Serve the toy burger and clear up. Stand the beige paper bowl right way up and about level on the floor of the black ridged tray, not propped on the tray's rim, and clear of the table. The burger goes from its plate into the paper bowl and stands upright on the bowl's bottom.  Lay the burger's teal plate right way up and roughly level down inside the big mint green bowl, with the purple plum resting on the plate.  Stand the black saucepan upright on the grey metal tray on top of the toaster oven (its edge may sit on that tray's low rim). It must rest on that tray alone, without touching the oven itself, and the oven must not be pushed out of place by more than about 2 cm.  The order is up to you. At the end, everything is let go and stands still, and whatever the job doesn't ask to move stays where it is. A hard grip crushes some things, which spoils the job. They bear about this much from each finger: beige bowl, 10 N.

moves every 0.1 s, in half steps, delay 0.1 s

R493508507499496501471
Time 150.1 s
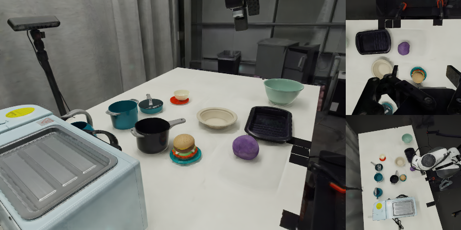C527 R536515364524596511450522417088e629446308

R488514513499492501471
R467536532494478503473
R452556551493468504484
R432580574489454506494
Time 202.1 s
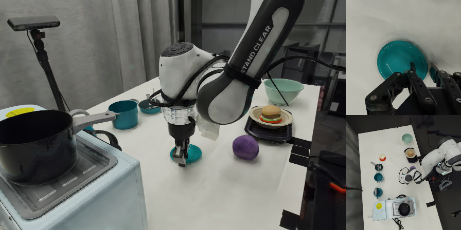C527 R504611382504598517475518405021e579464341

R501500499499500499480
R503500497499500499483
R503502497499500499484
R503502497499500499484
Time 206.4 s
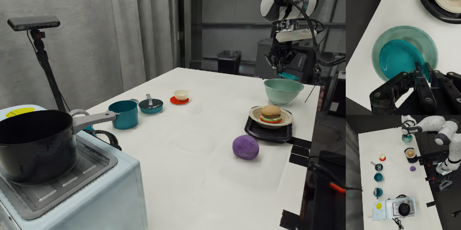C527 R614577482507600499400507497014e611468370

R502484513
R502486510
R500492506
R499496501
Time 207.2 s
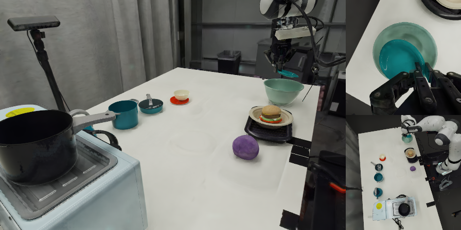C527 R614575484508600500400508499014e611468370

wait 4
R500514500
R500528500
R500556503
R499580507
R499592510
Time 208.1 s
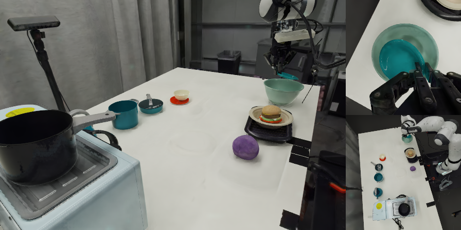C527 R614580483508600498400508499014e610470372

R499596507
R497590506
R496580504
R497562503
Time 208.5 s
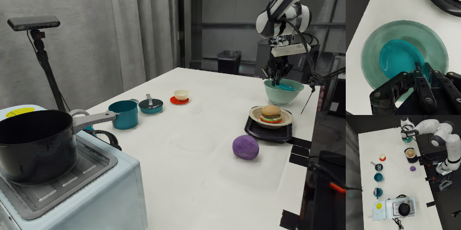C527 R615594484509600498400509500014e608475377

R497546503504498504490
R497528503504498504490
R497516503504498504490
R497508503504498504514
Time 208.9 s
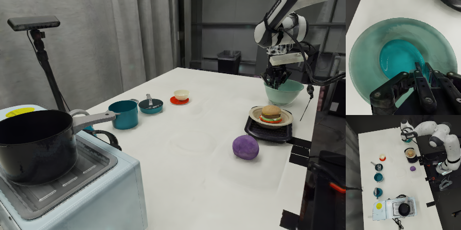C527 R614600484509600498400509500014e608478379

R499504501504498504514
R499504501504498504514
R499504501504498504506
hold
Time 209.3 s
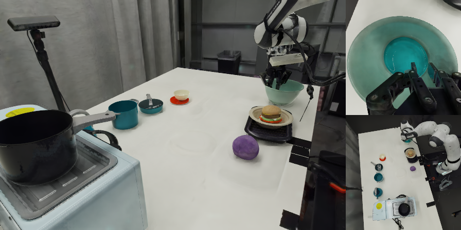C527 R614600485508600499400508500028e608478379

hold
R498498496
R498496496
R498494496
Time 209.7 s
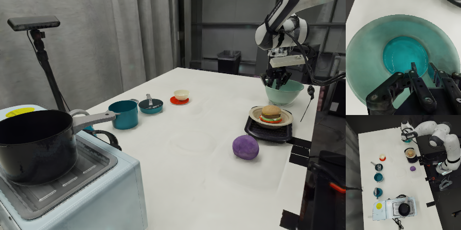C527 R614601485508600500400508500028e609478379

R498492496
R500494497
R503484497
R506474497
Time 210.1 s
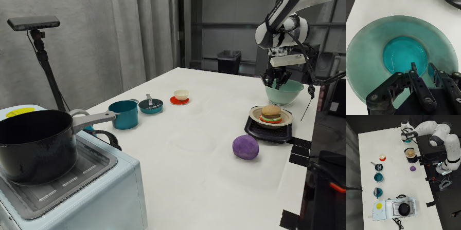C527 R614600485507600501400507499028e609477378

R513444498
R520416497
R520390491496492499500
R519372485496484499500
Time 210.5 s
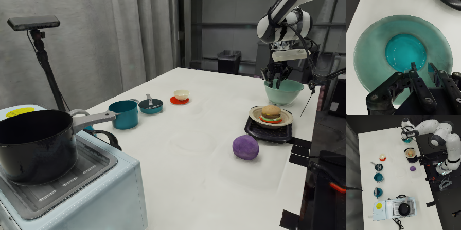C527 R615591485506600502400506499028e610473375

R486396442494472497540
R456428402494462497540
R426468363494464497540
R409494341494468497540
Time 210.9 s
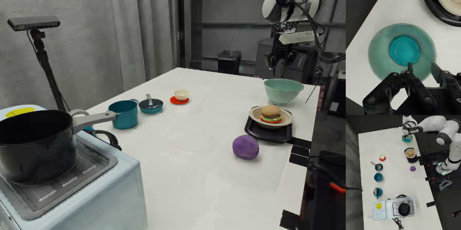C527 R610577477504600501401504483050e612464365

R405506337497472497538
R410508336500472497528
R416508339501472499518
R419506342501472499509
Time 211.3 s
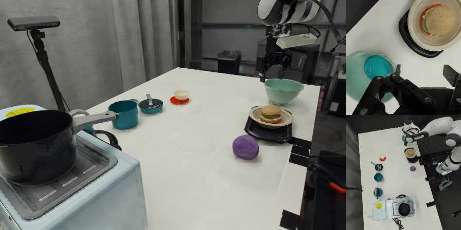C527 R594579454503600499406503467088e612455352

R420506346503472500500
R419504350503472500500
R418504352503472500500
R416504356503472500500
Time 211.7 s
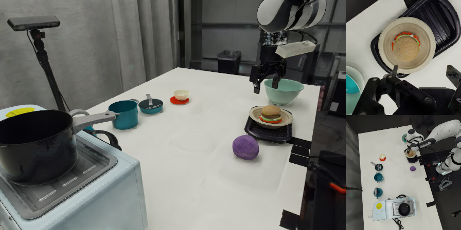C527 R579581431502600499412501452088e614450339

R415504358503472500500
R415504360503474500500
R415504366504476501500
R417504370504476501500
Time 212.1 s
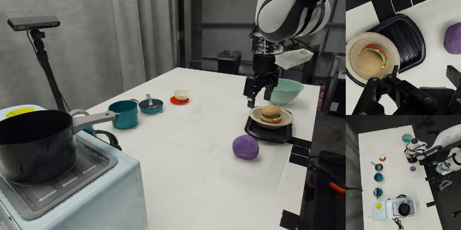C527 R564583405501600499424500435088e616447327

R426502390504480501500
R434500407503486503500
R452496437503492503500
R464496460
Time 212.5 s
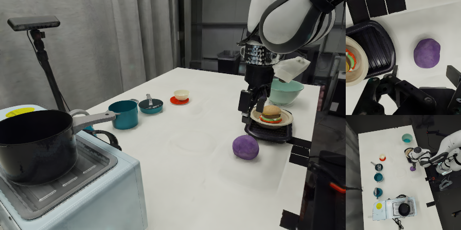C527 R555584391501600500431501427088e617446322

R477494484
R484494496
R486494503499506501500
R486494506499506501500
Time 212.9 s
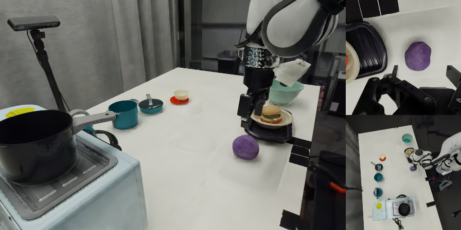C527 R554584388501600501433501426088e618446320

R486494506499506501500
R486494506499506501500
R487494507499506501500
R489494509
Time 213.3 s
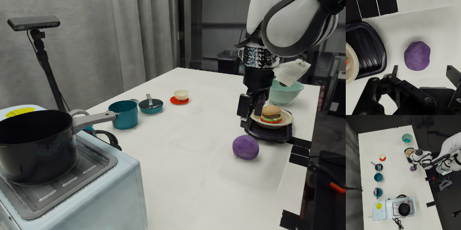C527 R553584388500600500432500427088e618446320

R493496507
R496500504
hold
R501504499
